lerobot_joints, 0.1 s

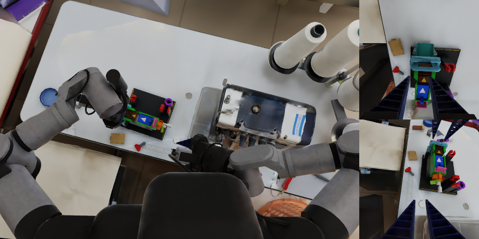R joints -59 -60 97 -134 -1 38 -47, 241 4 140, 28 69 -67, 96 -20 20, 21. L joints -51 54 -49 -104 67 88 -39, 351 189 134, 1 0 -100, 96 -27 1, 38. Camera 145 -1 1159, 18 0 -98, 0 -100 0
{"right_j1.pos": -59.5, "right_j2.pos": -59.6, "right_j3.pos": 97.0, "right_j4.pos": -134.3, "right_j5.pos": -0.8, "right_j6.pos": 37.8, "right_j7.pos": -47.0, "right_grip.pos": 20, "left_j1.pos": -50.5, "left_j2.pos": 54.5, "left_j3.pos": -48.9, "left_j4.pos": -103.5, "left_j5.pos": 66.9, "left_j6.pos": 87.6, "left_j7.pos": -39.2, "left_grip.pos": 37}

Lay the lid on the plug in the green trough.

{"right_j1.pos": -59.5, "right_j2.pos": -59.6, "right_j3.pos": 97.0, "right_j4.pos": -134.3, "right_j5.pos": -0.8, "right_j6.pos": 37.8, "right_j7.pos": -47.0, "right_grip.pos": 21, "left_j1.pos": -44.6, "left_j2.pos": 59.6, "left_j3.pos": -46.4, "left_j4.pos": -104.8, "left_j5.pos": 68.7, "left_j6.pos": 82.6, "left_j7.pos": -37.7, "left_grip.pos": 52}
